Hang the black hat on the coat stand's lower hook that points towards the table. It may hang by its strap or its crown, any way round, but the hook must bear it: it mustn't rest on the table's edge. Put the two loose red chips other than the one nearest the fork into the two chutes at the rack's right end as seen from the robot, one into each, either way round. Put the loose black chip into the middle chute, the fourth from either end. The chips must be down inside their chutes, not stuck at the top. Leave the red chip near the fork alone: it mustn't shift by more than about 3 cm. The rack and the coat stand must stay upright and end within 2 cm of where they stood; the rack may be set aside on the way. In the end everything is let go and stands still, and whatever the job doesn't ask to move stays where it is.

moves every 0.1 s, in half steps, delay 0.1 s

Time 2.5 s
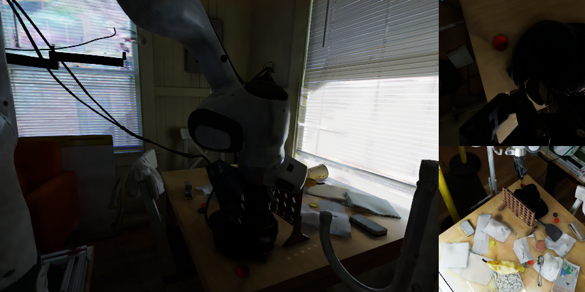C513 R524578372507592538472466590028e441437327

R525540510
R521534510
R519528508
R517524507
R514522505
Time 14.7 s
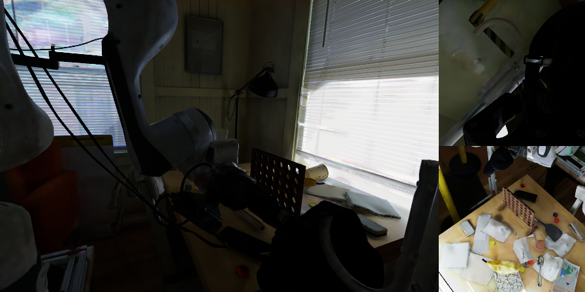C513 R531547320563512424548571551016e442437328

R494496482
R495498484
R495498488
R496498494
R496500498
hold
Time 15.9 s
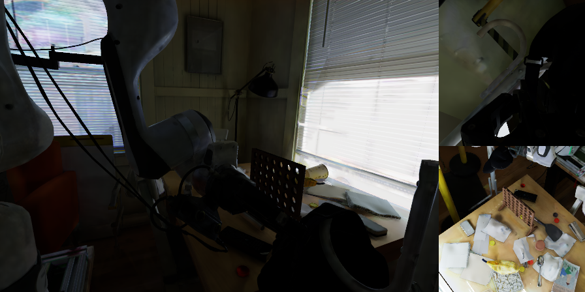C513 R530547318563510423549572549024e443437328

R502496502
R500494502
R500494502
R500494502
R493494513
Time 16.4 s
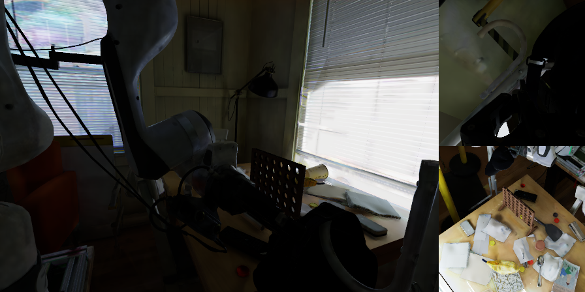C513 R530547317563510423549572549023e442437328

R484492523
R471490537
R458490546
R445488561
R438488572502502502500
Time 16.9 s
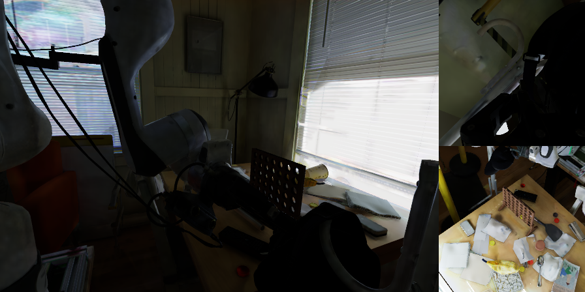C513 R527546322564510424548572550023e441437329

R443488565
R454498570511500513500
R460510574518498523500
R473510559516498523500
R483514558518496529508
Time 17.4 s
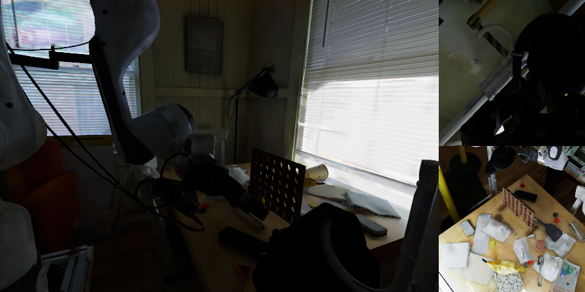C513 R518547335565517426544571555023e436436332

R489522557523494536508
R491530563530492542510
R495530565532492543500
R497528562532492543508
R499530562532492543500
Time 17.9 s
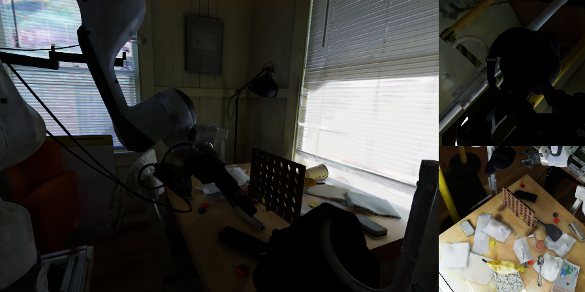C513 R516553346563539433528569567035e428434330

R499534560532490543507
R499536560532490543500
R501540558532490543507
R503544556534490543500
R504550552534488543507
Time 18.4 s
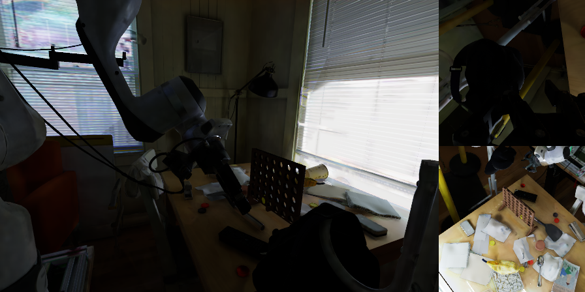C513 R515561358552569449506557582046e424433328

R506554546534488543500
R505564540534488543500
R507572538534488545500
R509584529534488545500
R510590525534490545500
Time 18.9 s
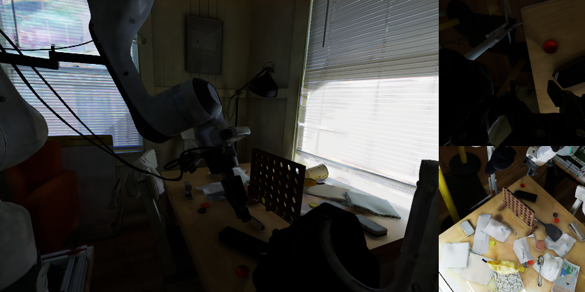C513 R515569364537587467489540591051e428434326

R514596521536490545500
R516600519536488545500
R517598517533488539500
R519590514531490533500
R517578515526492528500
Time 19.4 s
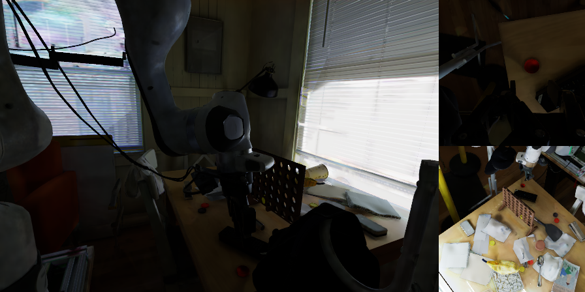C513 R515587366512599489475514596051e445438325

R515556517520494520500
R514546519513496513500
R512538521511498507500
R508532519508498505500
R509530513506498503500
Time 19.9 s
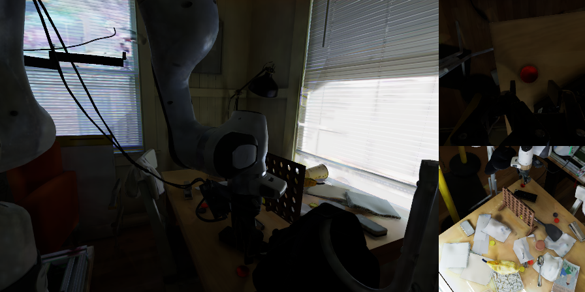C513 R516596366502600497472504596051e456442324

R511528509504498504500
R513528507
R513528507
R513526507
R513520507
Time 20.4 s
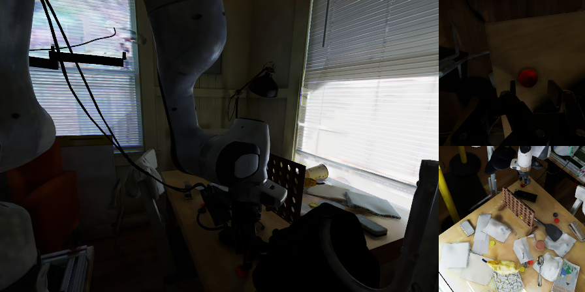C513 R516600367500600498472502596051e460445323

R513514509
R513510509
R511508507
R511508507
R511508507
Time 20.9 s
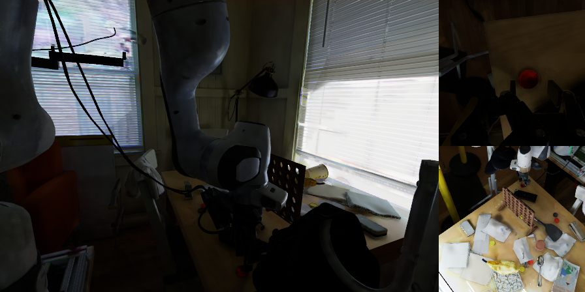C513 R516601367500600499472501596051e462446324

R508506505
R506506503
R502504502
hold
hold
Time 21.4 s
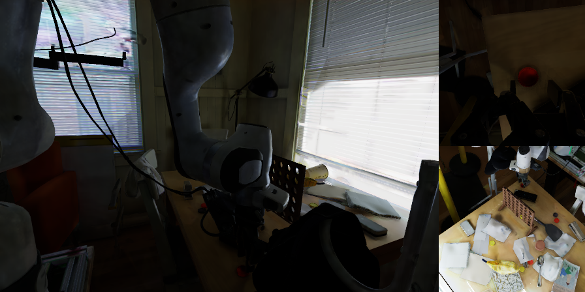C513 R517602368500600499471501596051e463447324

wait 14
R502504498
R502512496
R502512496
R500516500
R498522502
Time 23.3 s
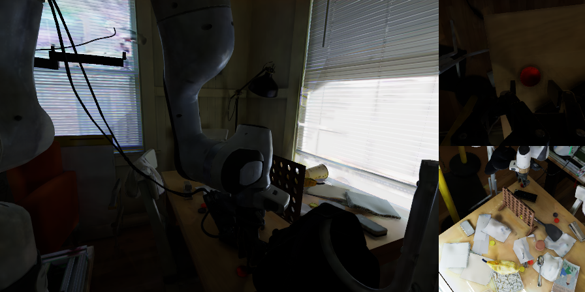C513 R518603367500600499471501596051e464447324

R496524504
R496526504
R496526504
R498524504
R501522506
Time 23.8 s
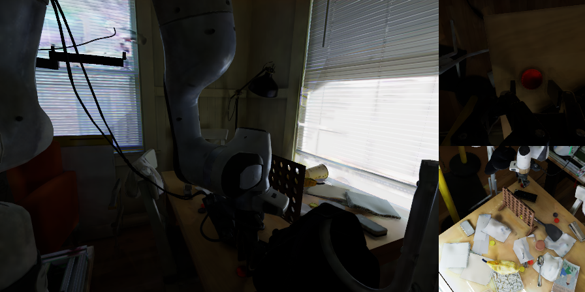C513 R518605367501600499471501596051e465448325

R501520506
R503520506
R503520506
R503518506
R503516508
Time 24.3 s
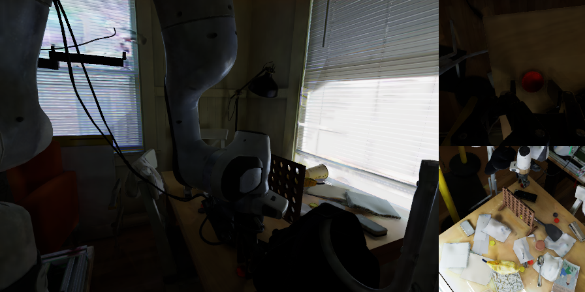C513 R517606366501600499471501596051e466449325

R503514508
R505514508
R503512506
R502510504
R502506502
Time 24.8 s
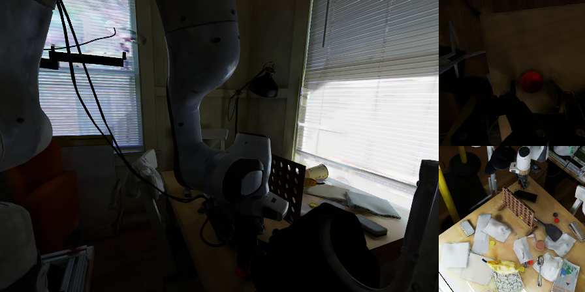C513 R517608367500600499471501596051e467450325

hold
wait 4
R498500498
R498500498502500500490
R498500498502500500490
R498500498500500500492
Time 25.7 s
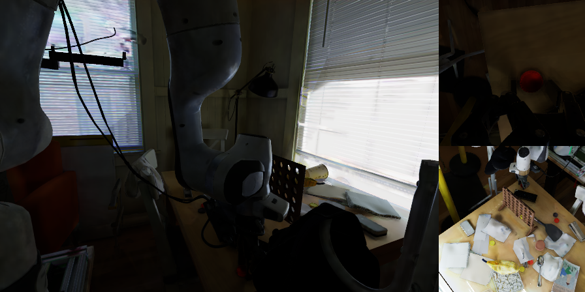C513 R518608368500600500471500596045e468450325

R492496497
R492496497
R492496497
R492496497
R492496497
R492496497
R492496497
R492498497500500502460
R492498497500500502460
R492498497500500502461
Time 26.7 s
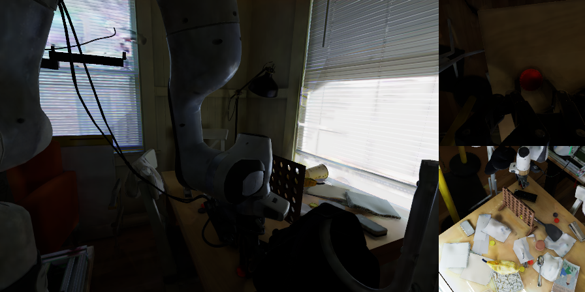C513 R518608368501600500471500596035e468450325

R490500497500500502468
R492462497497498494468
R492426497497498484468
R498392502491498469490
R503368506488498457490
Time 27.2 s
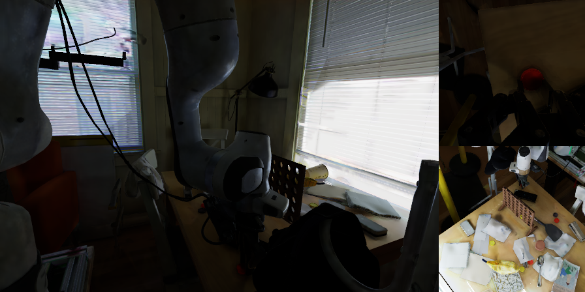C513 R519605368503600499471502596031e465448326

R507354515486500449490
R510350525487502447490
R516350529489504445490
R522354526489504445490
R526358528493504444490
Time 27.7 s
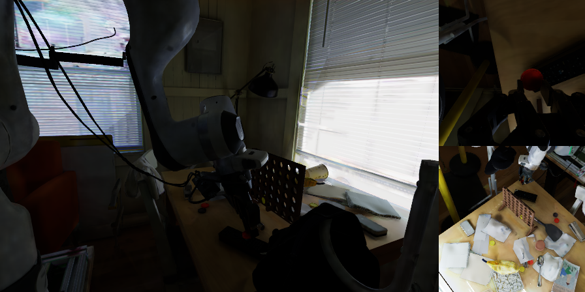C513 R522583376534594493472517595031e446438328

R531362532497502444490
R533368535505500445490
R535372539512496447490
R538376543516494448490
R540380545518492448490
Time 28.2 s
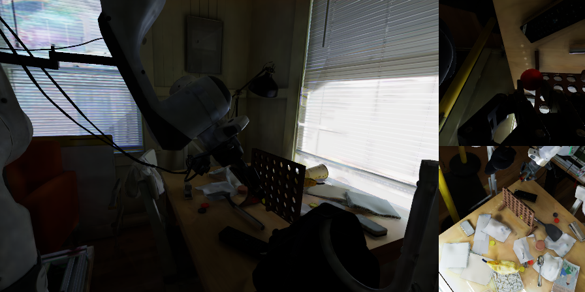C513 R528563384560580496477522595031e432434325

R538390549518490448490
R539396553520488448490
R537408555520486450490
R537414557522484450490
R537424557522484452490
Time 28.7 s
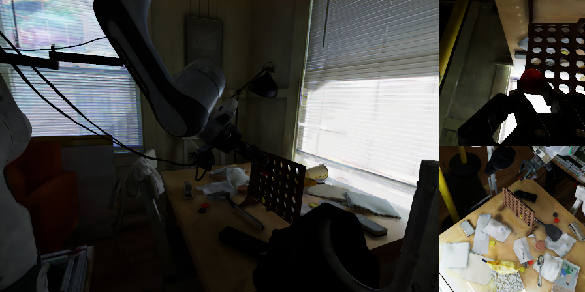C513 R535545394582555512474517595031e427433324

R535432559522482452490
R539442561522480454490
R541452563520478454490
R551468560518478456490
R555480556517480460490
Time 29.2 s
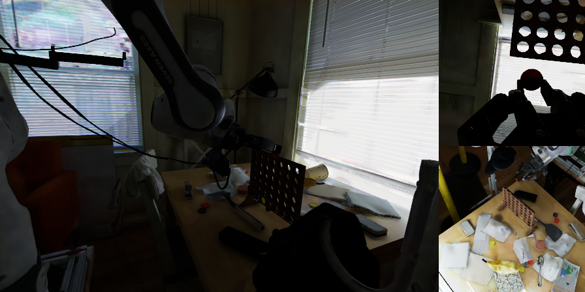C513 R542534403592526530466513593031e429434326

R550488548513484469490
R546498540510488477490
R543500530508490481490
R540500523507492483490
R537500515505494486490
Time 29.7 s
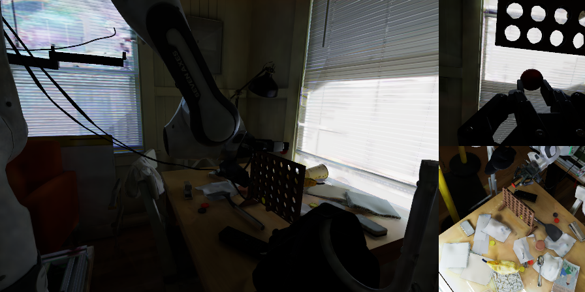C513 R549534410591508540459512590031e439437331

R533498509503498488490
R527500506503500492490
R523502506501500494490
R520504504501500494490
R520504502501500494490
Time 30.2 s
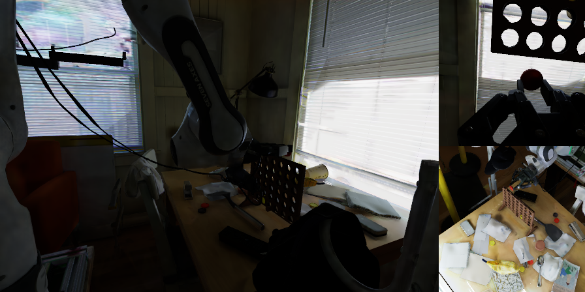C513 R553536412591504542458512590031e444439334

R520500500
R516494499
R514490499
R512488497
R512486497
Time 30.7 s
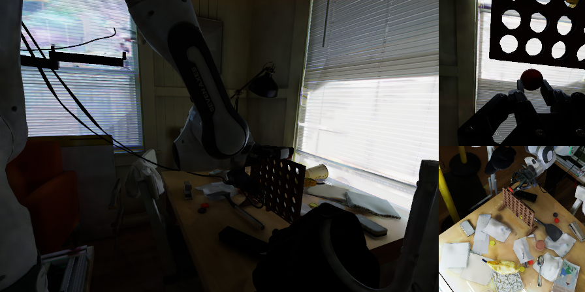C513 R554538413590504543457512590031e446440335

R512486497
R510490497
R506494497
hold
hold
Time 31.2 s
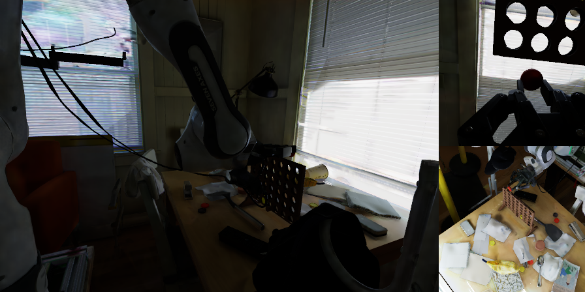C513 R555537412591502542458512590031e446440335

hold
hold
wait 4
R500504500
R500508502
R500510502
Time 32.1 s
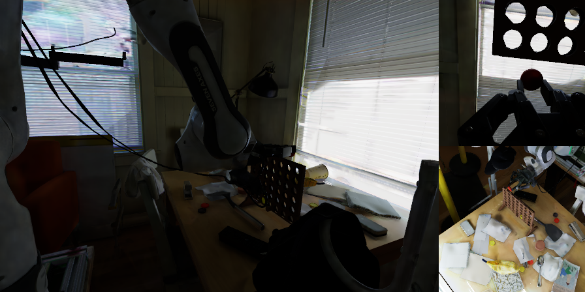C513 R555537413591501542458512590031e447440335

R500512502
R500514502
R502514502
R502514502
R502512502
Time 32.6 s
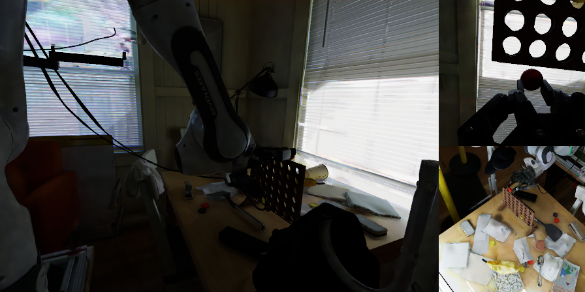C513 R555539413591502542458512590031e448441335

R500510502
R500510502
R500512502e516506495
R500514502e518506494
R502510500
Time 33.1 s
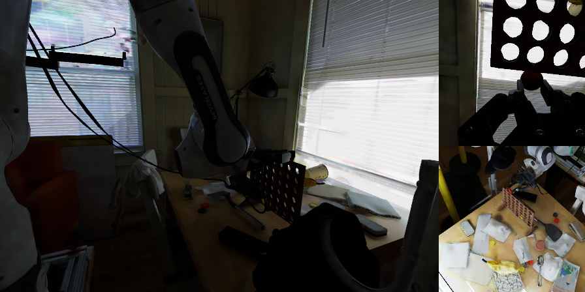C513 R555541413591501542458512590031e450442336

R502508498
hold
hold
hold
hold
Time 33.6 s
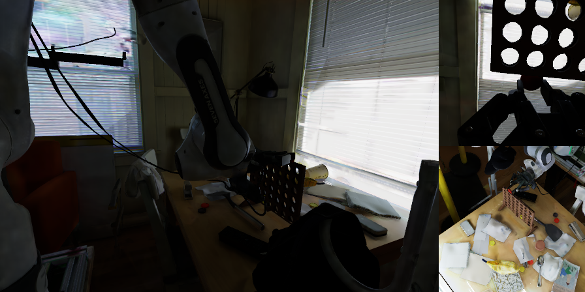C513 R555542413591502542458511590031e451442335

hold
hold
R502500500498500500519
R500498500498500500519
R500500500500500500519
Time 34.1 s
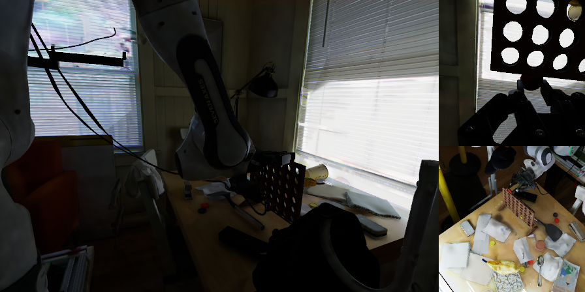C513 R555542413591501542458513590034e451442335

R500500500500500502514
R473494486498500504505
R448488474496498504500
R443488473497498506500
R425488464487496515500
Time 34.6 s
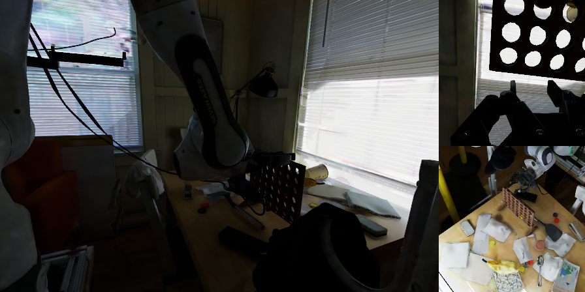C513 R553542413590502543457513589050e450441335

R410490459480494524500
R418488459480494522500
R413490473476494526500
R411500490472492530500
R409510512469490535500
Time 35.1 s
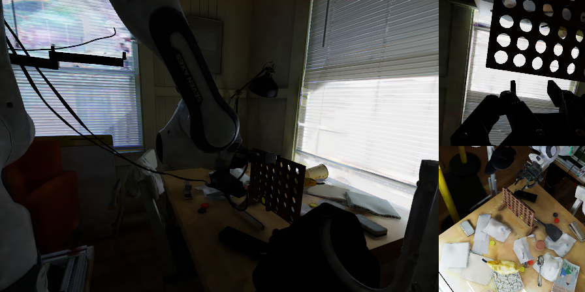C513 R542544410586518547450517585050e439437331

R408514528467490537500
R413518540467488537500
R416522549469488539500
R441514539478492528500
R443522541478492528500
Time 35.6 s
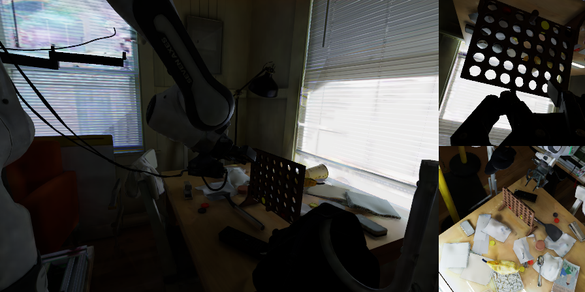C513 R525549415574550546438523575050e432435329

R440534545477490532500
R449532540480492528500
R446538547480490530500
R442544547479490532500
R453534540484492525500
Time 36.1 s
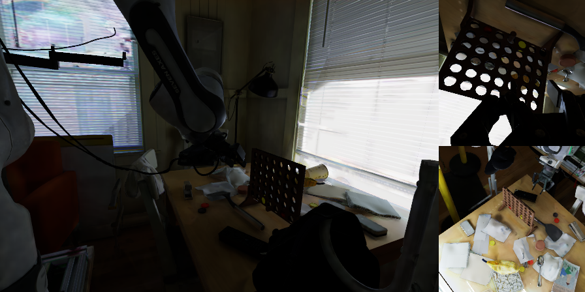C513 R515555421562567541430524567050e435436330

R467524531490492519500
R463528531488492521500
R468522527490494519500
R457530532486494523500
R462526523490496519500
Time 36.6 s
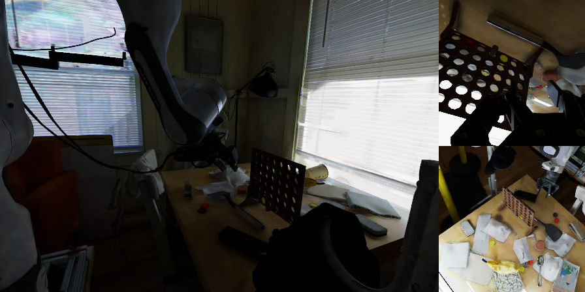C513 R509561427551578536424522561050e440437333

R463522519489496517500
R454534524486494521500
R442546531480492528500
R444546529480492526500
R440554531476492526500
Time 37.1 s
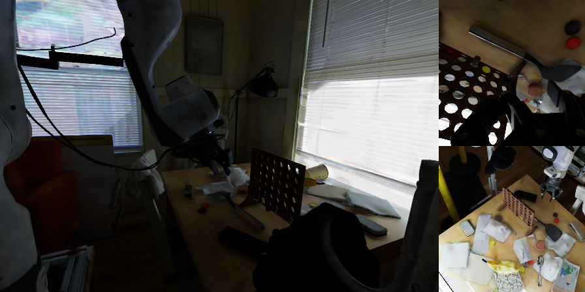C513 R502567432538588530418517555050e443439336

R443560533476492528500
R453554534478494526500
R453560540478492528500
R455566542476492530500
R459562540478494530500
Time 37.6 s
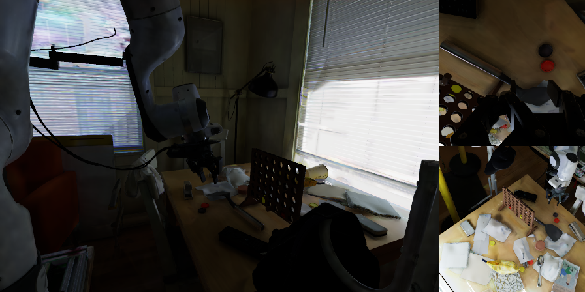C513 R491577437523596517412513546050e449443341

R467572535478494530500
R476576526480494530500
R484578521482496528500
R488568519486498523500
R489556515489500517500e535546535
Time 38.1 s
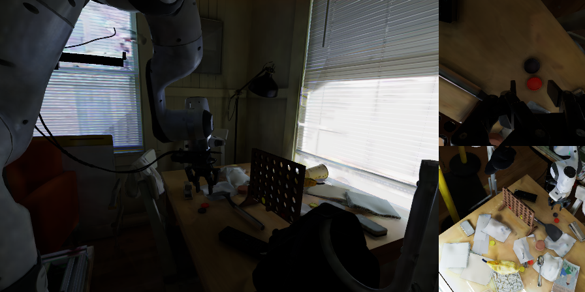C513 R486590440508600504408505540050e461453347

R489544513493502513500e521534530
R491534509495502508500
R493528507496504504500
R494524504496504502500
R496522502
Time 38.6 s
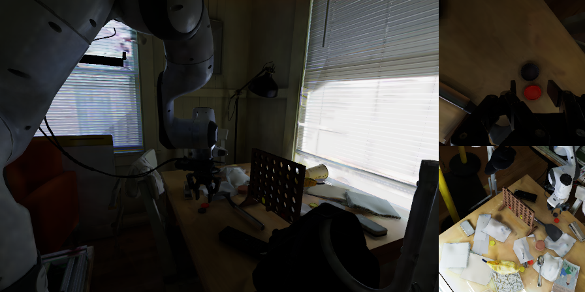C513 R486598442501600502408500538050e467459351

R496522504496504502500
R498522504
R498518504
R498512504
R498508504
